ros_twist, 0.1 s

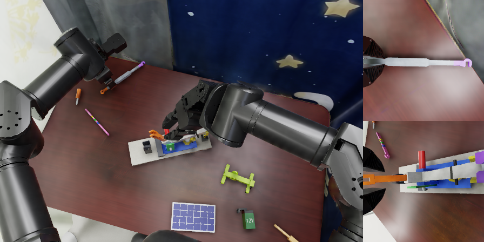R 401 123 169, -24 48 -84, -91 -42 2, 24. L 570 397 31, 11 -9 -99, -58 -81 1, 8. Camera 148 14 969, 35 9 -93, 26 -97 0

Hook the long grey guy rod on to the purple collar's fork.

right_twist: {linear: {x: -0.006, y: -0.038, z: 0.197}, angular: {x: -0.09, y: 0.15, z: -0.59}}
right_gripper: {position: 0.025}
left_twist: {linear: {x: -0.080, y: -0.117, z: 0.231}, angular: {x: -0.64, y: -0.18, z: -0.50}}
left_gripper: {position: 0.000}
